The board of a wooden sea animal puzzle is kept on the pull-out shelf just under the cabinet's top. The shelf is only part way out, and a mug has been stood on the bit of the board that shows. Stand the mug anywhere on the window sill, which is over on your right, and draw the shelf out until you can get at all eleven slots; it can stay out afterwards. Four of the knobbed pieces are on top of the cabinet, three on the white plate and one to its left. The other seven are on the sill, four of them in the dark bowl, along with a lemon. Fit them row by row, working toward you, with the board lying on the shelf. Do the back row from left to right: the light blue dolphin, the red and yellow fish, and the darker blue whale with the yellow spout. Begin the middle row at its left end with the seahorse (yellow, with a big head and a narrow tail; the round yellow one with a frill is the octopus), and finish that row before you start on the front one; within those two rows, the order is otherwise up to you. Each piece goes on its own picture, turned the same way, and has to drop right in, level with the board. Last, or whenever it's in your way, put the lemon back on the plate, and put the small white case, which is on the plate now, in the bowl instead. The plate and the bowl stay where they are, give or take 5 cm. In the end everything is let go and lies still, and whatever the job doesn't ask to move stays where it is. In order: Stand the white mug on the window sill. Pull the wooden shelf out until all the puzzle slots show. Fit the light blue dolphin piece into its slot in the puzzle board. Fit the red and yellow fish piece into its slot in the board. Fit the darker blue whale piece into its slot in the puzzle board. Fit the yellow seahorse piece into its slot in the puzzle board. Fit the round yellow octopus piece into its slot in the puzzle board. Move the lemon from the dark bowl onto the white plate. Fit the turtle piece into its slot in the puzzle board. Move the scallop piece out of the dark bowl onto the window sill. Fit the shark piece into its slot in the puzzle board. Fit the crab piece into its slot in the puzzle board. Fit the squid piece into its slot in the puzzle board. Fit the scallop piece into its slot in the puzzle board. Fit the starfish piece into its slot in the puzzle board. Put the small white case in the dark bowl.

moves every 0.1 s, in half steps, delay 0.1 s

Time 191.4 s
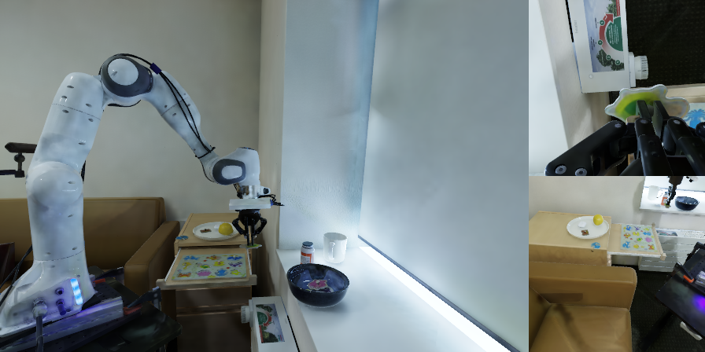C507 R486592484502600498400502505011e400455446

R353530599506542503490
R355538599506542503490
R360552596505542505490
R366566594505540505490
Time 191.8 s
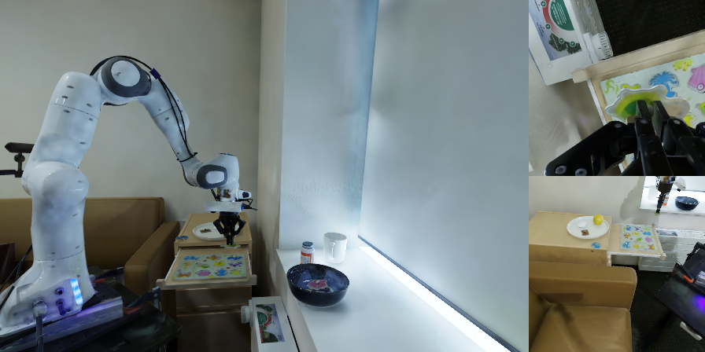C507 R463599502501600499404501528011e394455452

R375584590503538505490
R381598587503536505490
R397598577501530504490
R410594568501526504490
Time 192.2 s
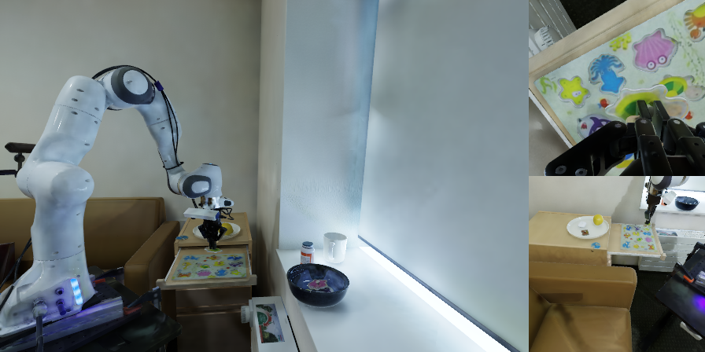C507 R446610514499600501410499543011e392458460

R437580550501520504490
R460566539502514502490
R482548526502510502490
R496534518502506502490
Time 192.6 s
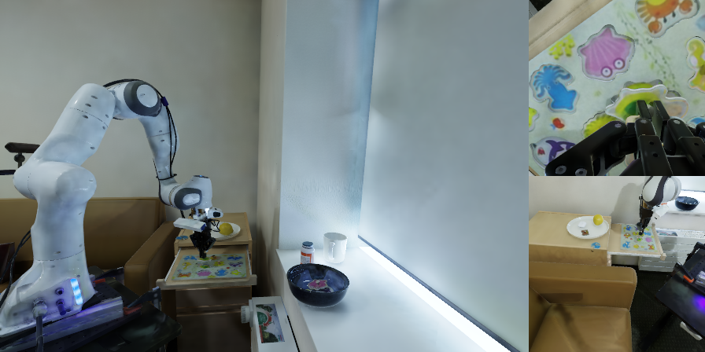C507 R436622520498600501414498551011e393464469

R498522514
R498516514
R496510514
R496508512
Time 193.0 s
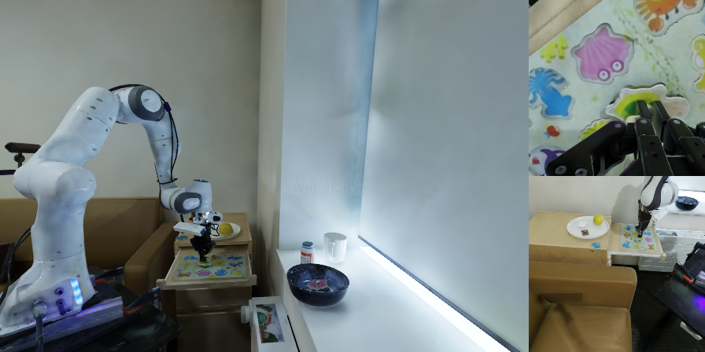C507 R436626521499600501415499552011e394467472

R496506512
R497504510
R495502509
R495502509
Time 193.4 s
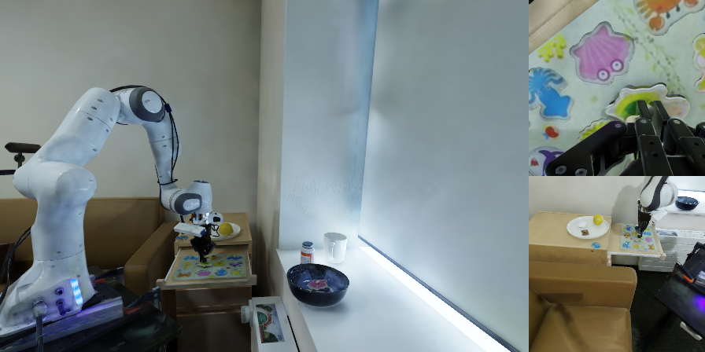C507 R436627521499600501415499552011e394468472

R495502509
R495502509
R497500508
R499500506
hold
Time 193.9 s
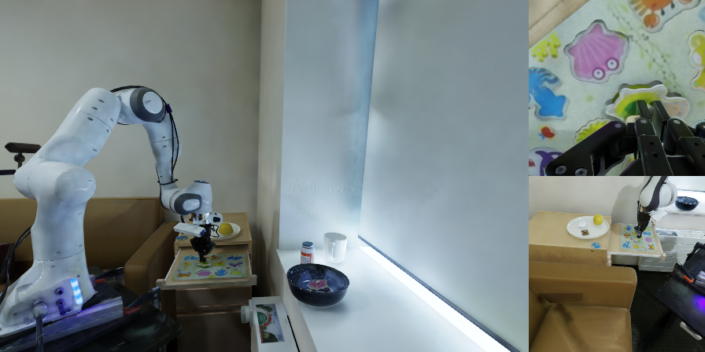C507 R435627522498600502416497554011e395468472

hold
hold
hold
hold
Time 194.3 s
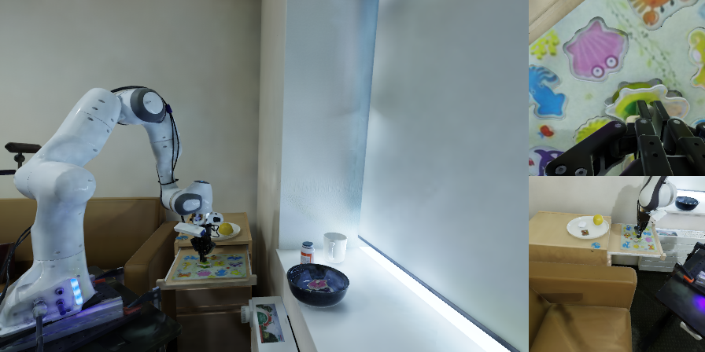C507 R435627522498600502416497554011e395468472

R499500496
R499502494
R499504494
R499504496
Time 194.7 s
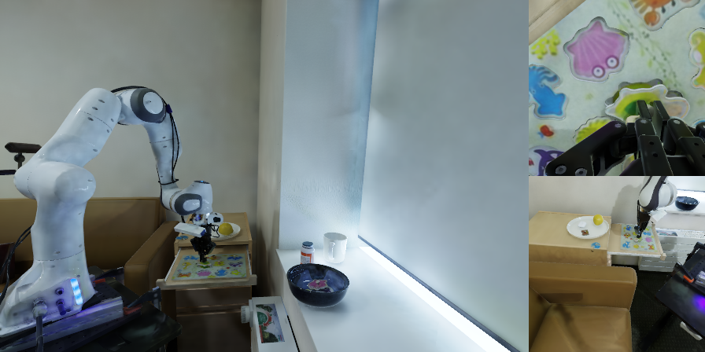C507 R435627522498600502415497553011e395468472

R498504498
R498504498
R498504500
R500504500
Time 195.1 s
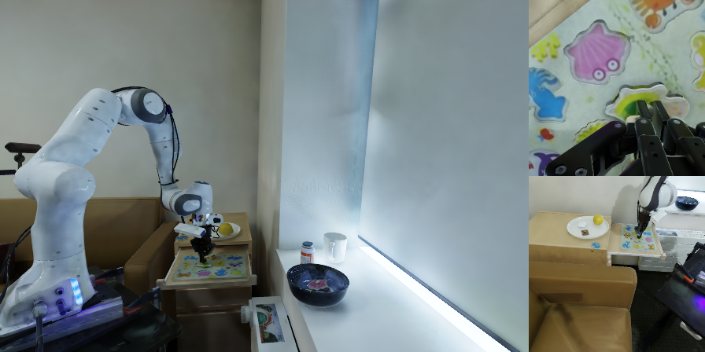C507 R435628522497600502415497553011e395469473

R500504500
R502504500
R502504500
R502504502
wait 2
R502502502
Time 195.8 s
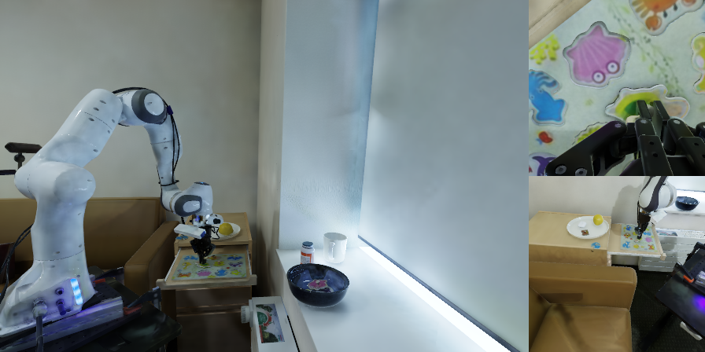C507 R435628521497600501415497553011e396469473

hold
R502502500
R502504500
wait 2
R500502502
R500502502
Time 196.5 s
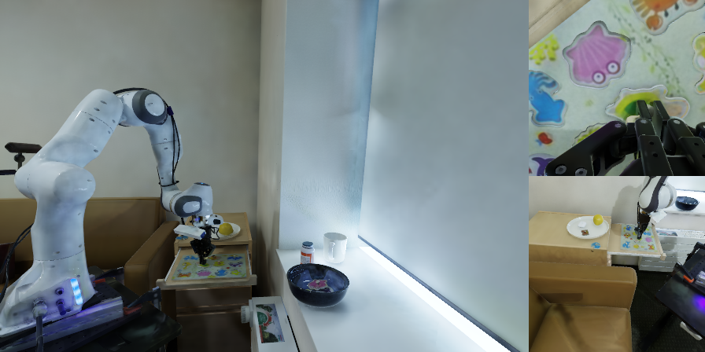C507 R435629521497600501415497553011e396469473

R500502502
R500504500
R500504500
R500506500
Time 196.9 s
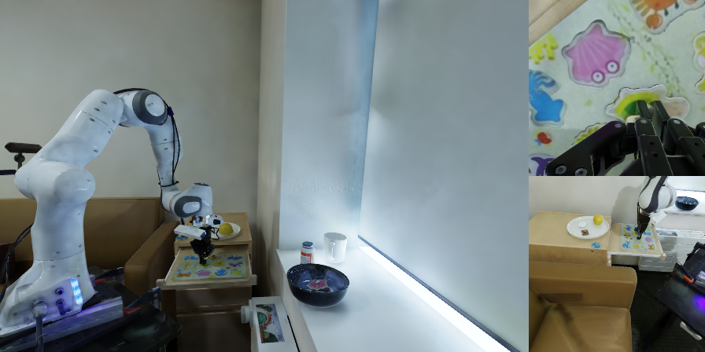C507 R435629522497600502415497553011e396470473

R500506500
R500506500
hold
hold
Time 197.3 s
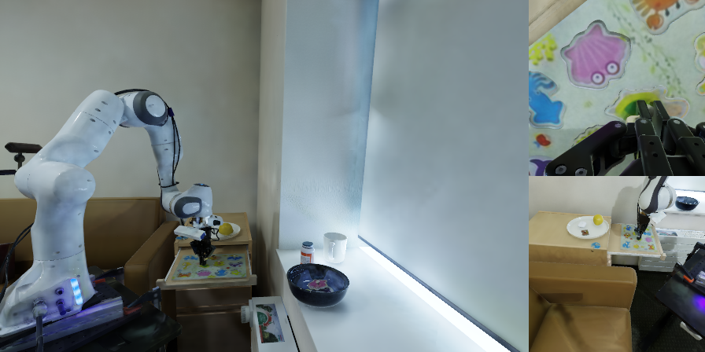C507 R435630522497600502415497553011e396470474

hold
hold
R500502500500500500516
R500502500500500500516
R500502500500500500516
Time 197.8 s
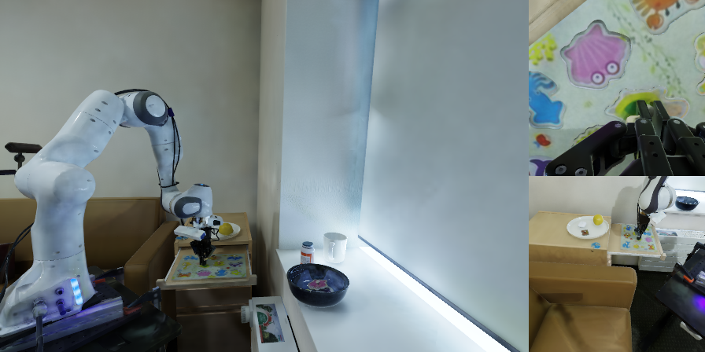C507 R435630522497600502415497553015e396470474

R500500500500500500508
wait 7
R500476498
R500454498
R530428474498514498500
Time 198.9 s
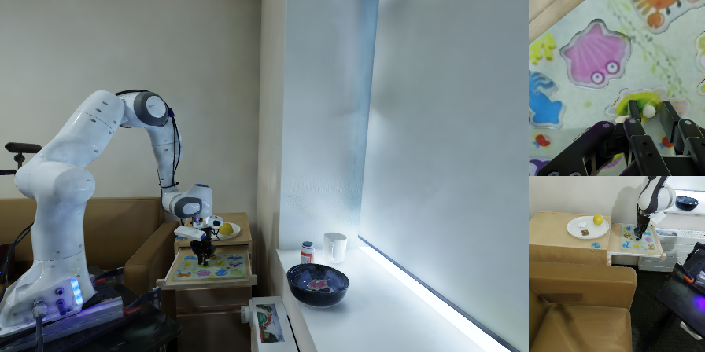C507 R435630522498600502415497553027e396470473

R556410445498526498500
R585404411496544497500
R598406390497556495500
R603414381497566495500
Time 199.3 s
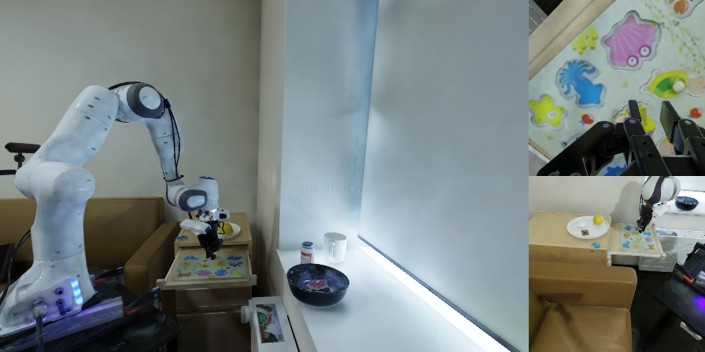C507 R447620517501600503422499563027e395465468

R604420379499572496500
R603426383501576496500
R602430387503580496500
R602432391505584495500
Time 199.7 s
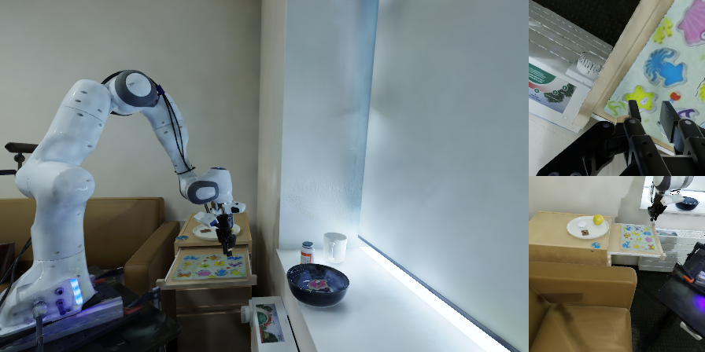C507 R467609500508600502449502586027e396460460

R605434395507586495500
R609434400509588495500
R613434401509588493500
R617436401511588493500
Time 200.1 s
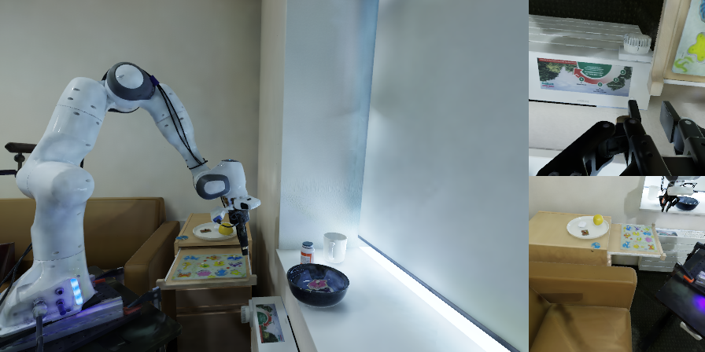C507 R486600483514599501489500599027e397457455

R618440403513586494500
R622446404515584494500
R627452400515582494500
R633466399513580494500
